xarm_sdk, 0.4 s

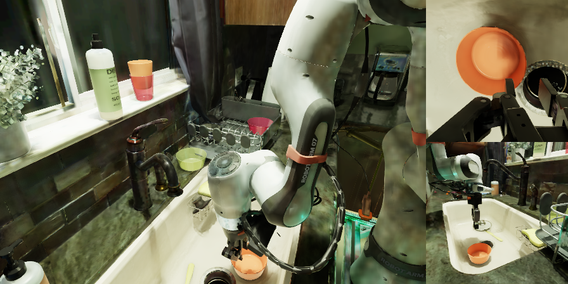R 342 61 -73, -6 -25 -97, 8 96 -25, 31. Camera 180 533 521, 42 -79 -45, -88 -47 0
arm.set_servo_cartesian([342.0, 60.7, -73.1, -165.4, -2.4, 174.8])
arm.set_gripper_position(298)

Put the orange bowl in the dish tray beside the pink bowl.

arm.set_servo_cartesian([344.5, 69.3, -99.8, -165.4, -1.3, 173.7])
arm.set_gripper_position(293)
